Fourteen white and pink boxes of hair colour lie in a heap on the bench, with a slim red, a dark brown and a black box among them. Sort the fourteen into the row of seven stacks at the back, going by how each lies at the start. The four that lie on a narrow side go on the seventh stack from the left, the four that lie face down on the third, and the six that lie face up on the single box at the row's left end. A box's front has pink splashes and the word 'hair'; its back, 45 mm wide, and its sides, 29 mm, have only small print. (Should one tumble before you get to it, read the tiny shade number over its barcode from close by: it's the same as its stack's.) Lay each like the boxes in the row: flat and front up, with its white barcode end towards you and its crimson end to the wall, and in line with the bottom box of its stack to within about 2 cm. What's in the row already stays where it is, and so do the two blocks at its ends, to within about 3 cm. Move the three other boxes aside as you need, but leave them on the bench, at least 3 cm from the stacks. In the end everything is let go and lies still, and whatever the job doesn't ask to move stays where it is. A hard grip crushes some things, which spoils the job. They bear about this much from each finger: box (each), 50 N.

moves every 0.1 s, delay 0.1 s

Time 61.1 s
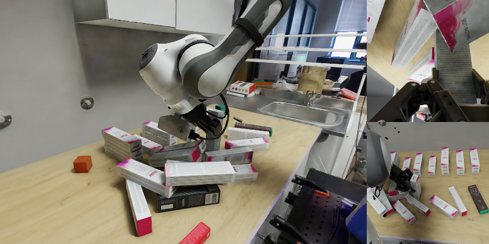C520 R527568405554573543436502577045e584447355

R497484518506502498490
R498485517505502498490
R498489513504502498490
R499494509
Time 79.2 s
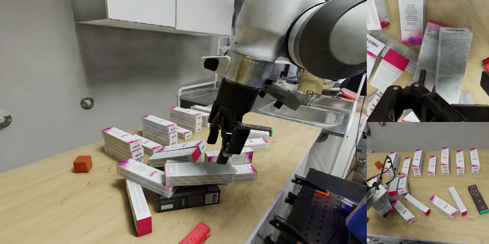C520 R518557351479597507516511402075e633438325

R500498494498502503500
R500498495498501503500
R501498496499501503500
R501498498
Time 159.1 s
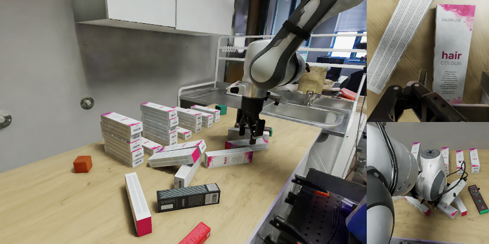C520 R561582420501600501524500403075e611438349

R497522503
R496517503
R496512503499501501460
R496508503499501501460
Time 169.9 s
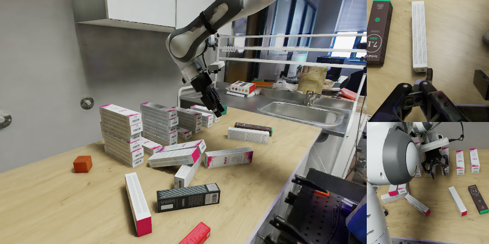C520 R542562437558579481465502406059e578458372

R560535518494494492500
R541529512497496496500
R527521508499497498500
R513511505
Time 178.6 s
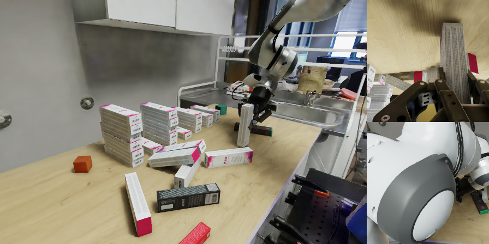C520 R560570427453569445576499435029e608447373

R499505503502501499520
R499505501502501499520
R499504500501501500519
R500503498501500500511
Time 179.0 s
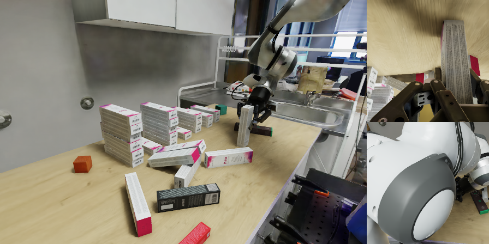C520 R560571428453570446575500434043e608447373

R500502497
R501502497
R500501498
hold
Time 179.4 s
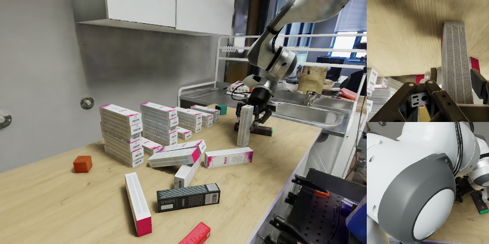C520 R560572428453570446575500434049e608447373

hold
hold
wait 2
R503491502500500500539
R506484505500500500539
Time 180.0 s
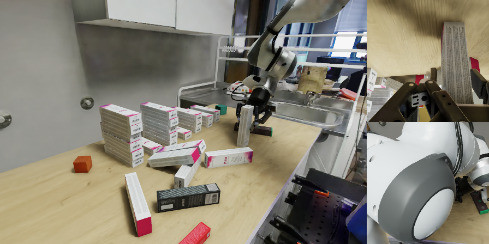C520 R560572428453570446575500434050e608447373

R509472508500502496536
R512461511500504493527
R512457509500511480518
R511457505500517469510
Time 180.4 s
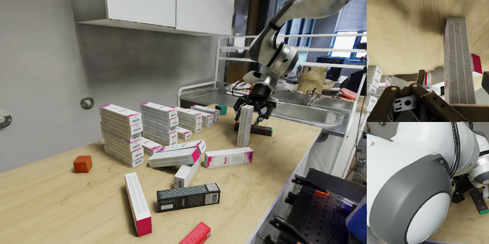C520 R560567430453572449573499432083e609445370

R506462501500522459500
R501468498502525454500
R497476496503527451500
R497483496504528450500
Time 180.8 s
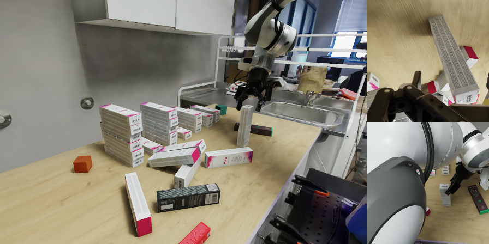C520 R561556431473586456553475419088e610441360

R497490498504529450500
R497494502504529450500
R499498504503530449500
R499502507503530449500
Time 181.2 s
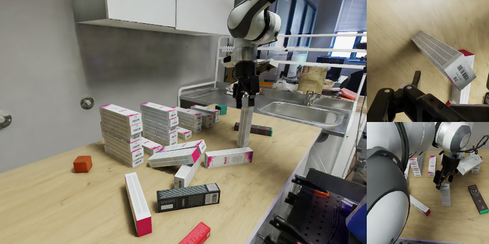C520 R558553427505593463514462408088e606440356

R501508510503530448500
R502512512503529447500
R504516512503529447500
R506518513503529447500
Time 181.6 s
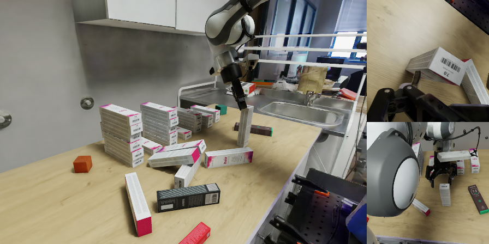C520 R557555425536583458470468410088e596446365

R508519513503525452500
R511519513504522457500
R512516512504515468500
R512511510504510476500
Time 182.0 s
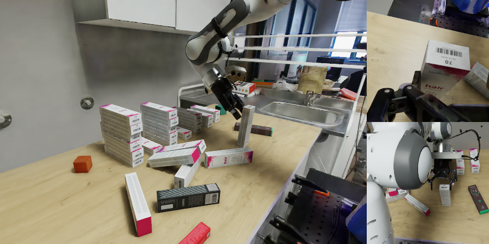C520 R559562423555564447440487421088e583458377

R510502511503505484500
R508495511503503489500
R506491511503501491500
R505490511503501492500
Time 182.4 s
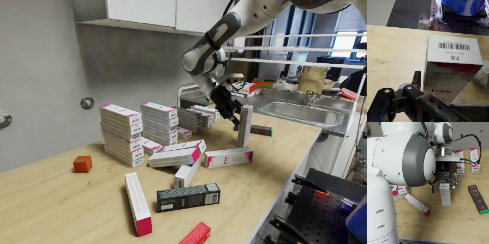C520 R560566423558558444434494425088e579464381

R506491510503500493500
R506493509503500493500
R505495508502500494500
R503498505501500496500
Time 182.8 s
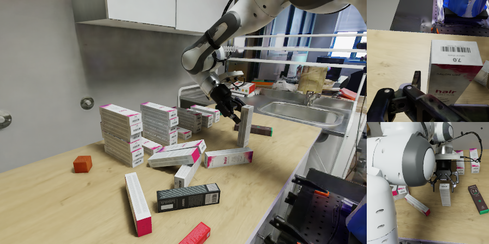C520 R561564425560557444434497425088e579464381

R501500503
R500501502
hold
hold
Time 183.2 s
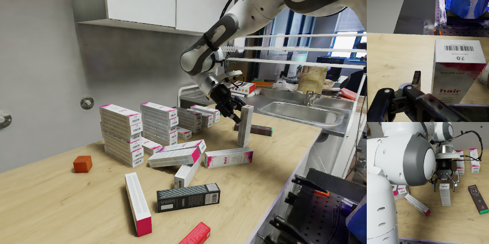C520 R561564426562556445434500425088e578466382

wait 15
R501501498
R501501498
R501501498
R502501500
R503501502
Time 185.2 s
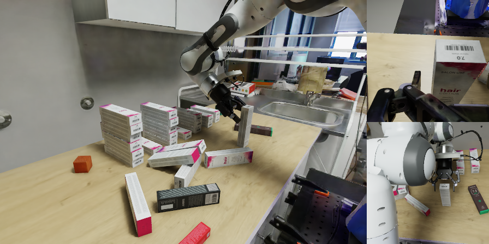C520 R561563426562556445434500425088e578466382

R502501503
R502500503
R502500503500499500460
R502500503500499500460
R501501503501500500460
